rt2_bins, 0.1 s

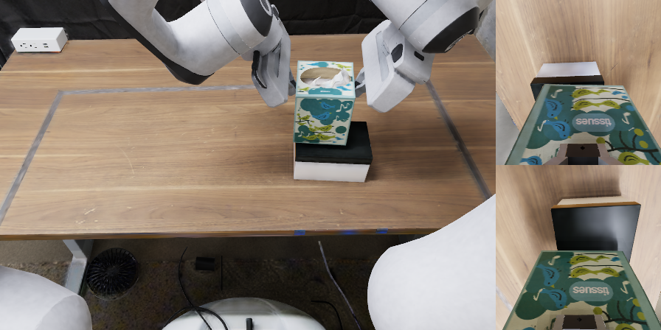R 492 -237 204, 10 51 -85, -99 15 -3, 0. L 505 -108 202, -6 -53 -85, 99 -13 1, 0. Camera -127 -16 695, 66 0 -76, -2 -100 -2

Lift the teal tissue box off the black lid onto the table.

0 128 128 129 128 128 127 255 128 128 129 128 128 128 255
